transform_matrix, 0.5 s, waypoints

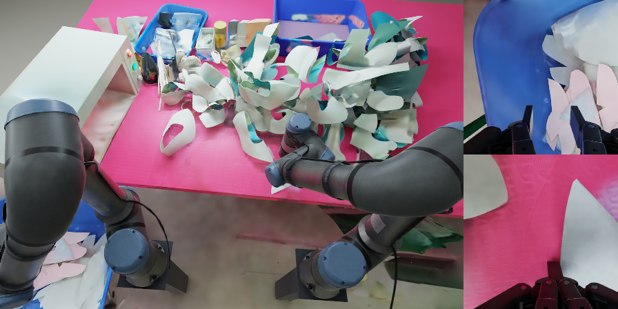R 405 -192 13, -1 0 -100, -98 21 1, 0. L 59 664 17, 33 -4 -94, -94 10 -33, 40. Camera -140 3 1012, 51 2 -86, 6 -100 1
right matrix: -0.212 -0.977 -0.006 0.405 -0.977 0.212 -0.002 -0.192 0.003 0.005 -1.000 0.013; gripper: 0.000
left matrix: -0.108 -0.939 0.326 0.059 -0.994 0.099 -0.043 0.664 0.008 -0.329 -0.944 0.017; gripper: 0.040

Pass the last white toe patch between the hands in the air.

right matrix: -0.054 -0.999 -0.007 0.380 -0.999 0.054 -0.004 -0.182 0.004 0.006 -1.000 0.013
left matrix: -0.082 -0.971 0.222 0.172 -0.997 0.079 -0.023 0.548 0.004 -0.223 -0.975 0.110
